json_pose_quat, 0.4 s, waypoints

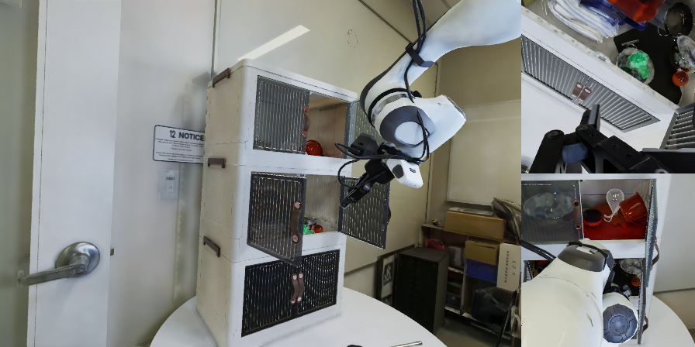R 604 -72 452, 72 3 -69, 38 -86 35, 87. Camera 143 555 536, 82 -57 -3, -57 -82 6
{"arm": {"position": [0.604, -0.072, 0.452], "rotation": [0.088, 0.886, 0.250, 0.381], "gripper": 0.087}}

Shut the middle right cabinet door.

{"arm": {"position": [0.531, -0.094, 0.500], "rotation": [0.157, 0.795, 0.413, 0.416]}}
